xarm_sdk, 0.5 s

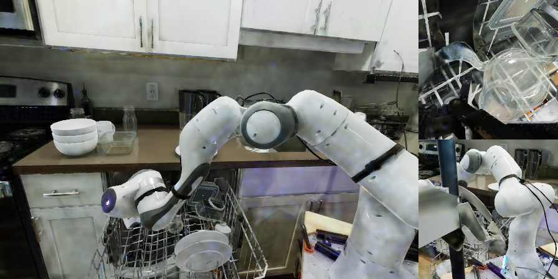R 657 -35 -187, -4 -79 -61, -98 -9 18, 85. Camera 224 551 390, 40 -86 -33, -90 -44 6
arm.set_servo_cartesian([656.7, -35.2, -187.4, 163.6, -50.2, -72.3])
arm.set_gripper_position(848)

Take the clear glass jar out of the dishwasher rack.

arm.set_servo_cartesian([657.8, -41.7, -197.2, 166.4, -49.8, -73.5])
arm.set_gripper_position(850)
